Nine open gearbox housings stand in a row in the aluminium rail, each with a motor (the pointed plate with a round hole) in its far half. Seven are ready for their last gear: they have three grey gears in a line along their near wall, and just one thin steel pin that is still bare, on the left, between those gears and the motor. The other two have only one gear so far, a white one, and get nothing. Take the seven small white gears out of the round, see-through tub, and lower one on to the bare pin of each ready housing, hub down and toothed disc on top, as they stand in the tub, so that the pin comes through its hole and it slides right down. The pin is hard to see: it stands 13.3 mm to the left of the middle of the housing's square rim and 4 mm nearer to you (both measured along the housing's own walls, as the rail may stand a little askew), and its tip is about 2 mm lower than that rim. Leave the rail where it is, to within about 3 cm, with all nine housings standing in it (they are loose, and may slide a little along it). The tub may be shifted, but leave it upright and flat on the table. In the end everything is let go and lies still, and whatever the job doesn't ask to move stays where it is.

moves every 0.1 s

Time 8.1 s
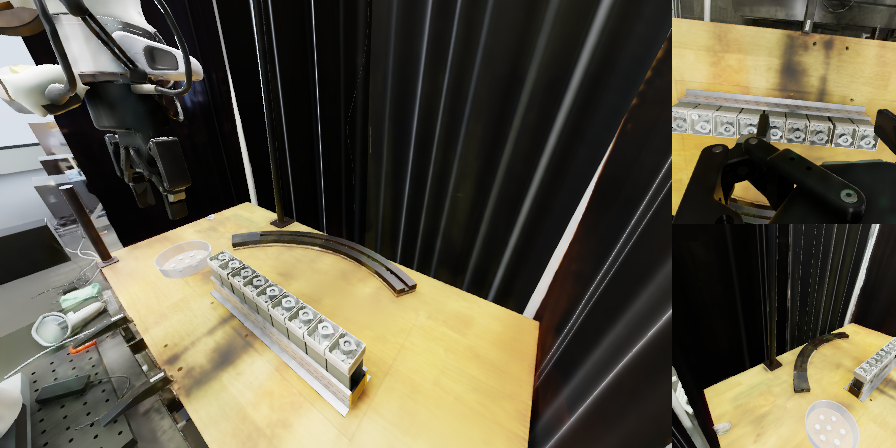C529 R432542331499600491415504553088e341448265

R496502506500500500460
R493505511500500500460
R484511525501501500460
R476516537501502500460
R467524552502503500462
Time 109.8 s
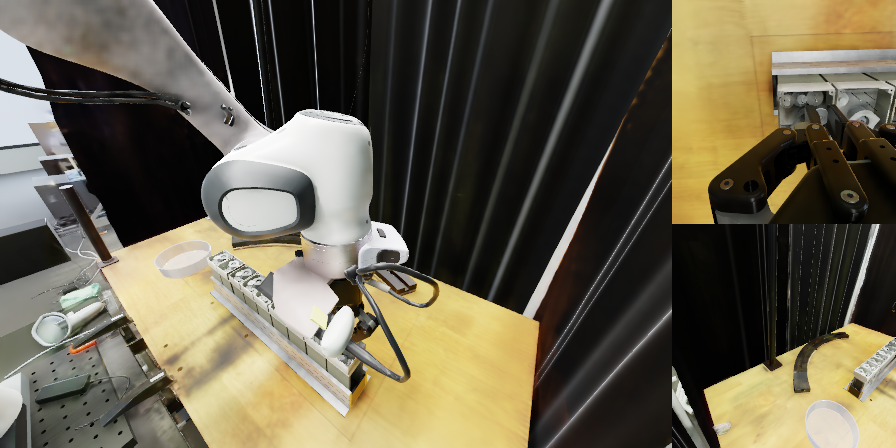C529 R497596316501600500423501563014e404458304

R498499500
R499499500
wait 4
R500500499
R500501499
R500502499
R500503500
R500504500
R500504500
R500504500
R500504500
R500504500
R500503500
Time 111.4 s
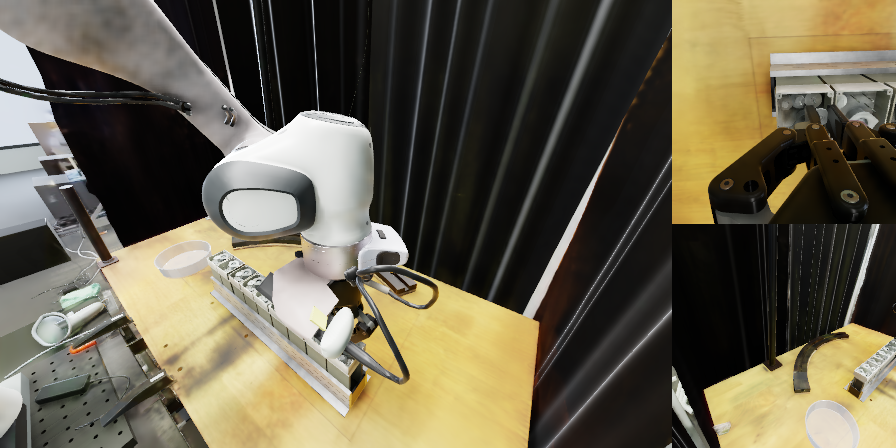C529 R497596316500600500423500563014e404458304

R500502500
hold
hold
hold
R502500500500500499514
R502500500500500499513
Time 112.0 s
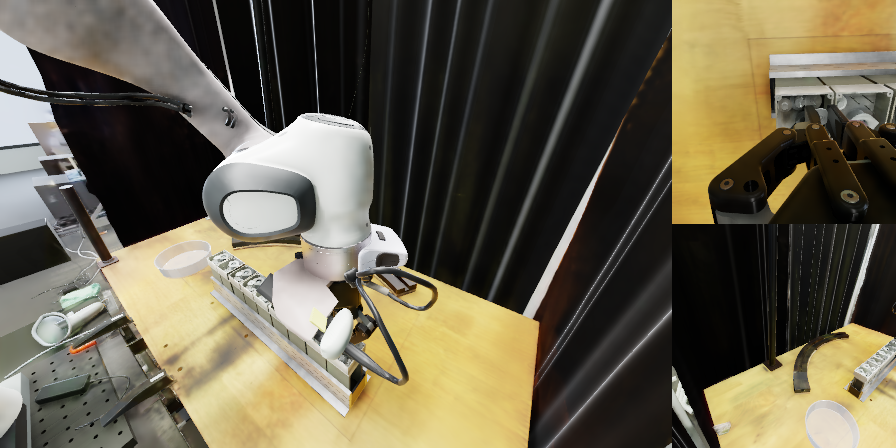C529 R497597316499600500423500563014e405458305

R502500500500500499513
R501500500500500499505
hold
hold
hold
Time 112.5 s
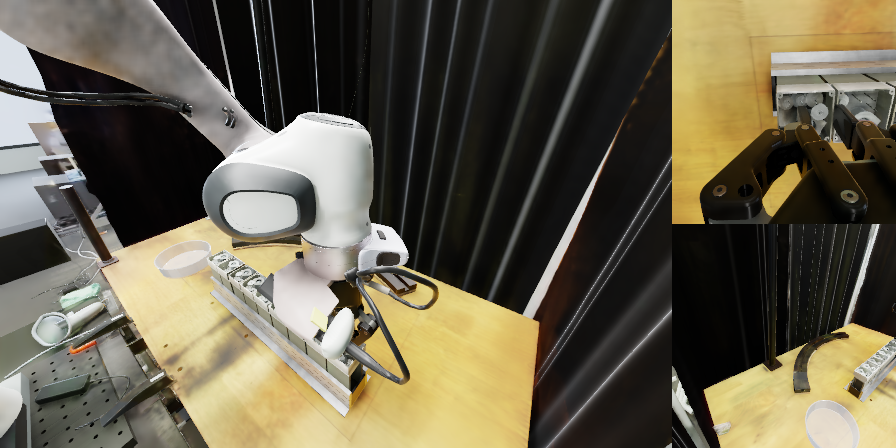C529 R497597316500600500423500563027e404458304

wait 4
R499496499
R499491500
R498479500
R496467501
R483451506
R468439510
R450436515
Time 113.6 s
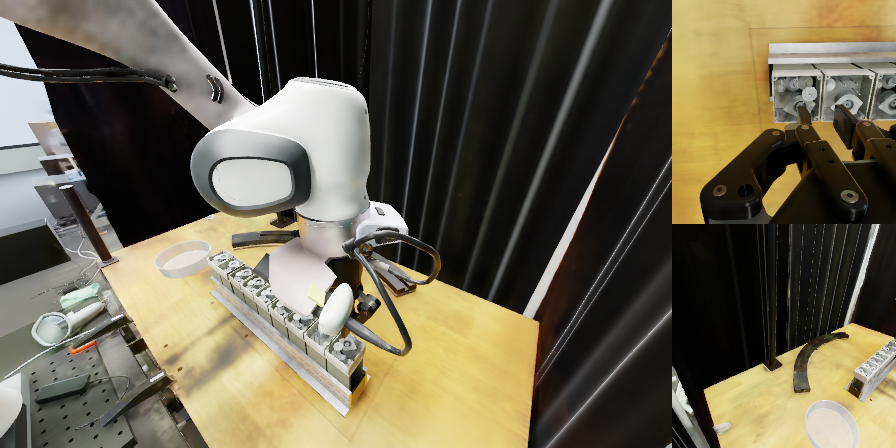C529 R496587319502600501422501562027e398454302

R438438518
R430443519498502502500
R426447518498502502500
R426450517498502502500
R427451517
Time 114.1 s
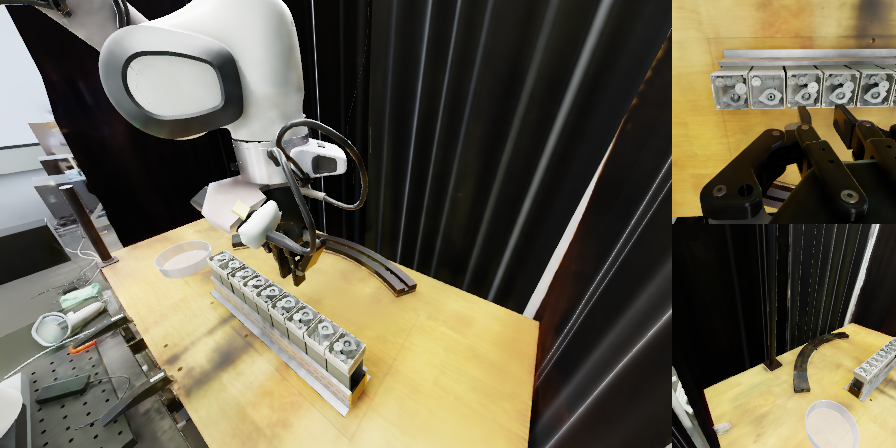C529 R476568329500600502421499562027e377445293

R429452516
R430452515
R437457511498502500500
R444462508498502500500
R457471502497503499500
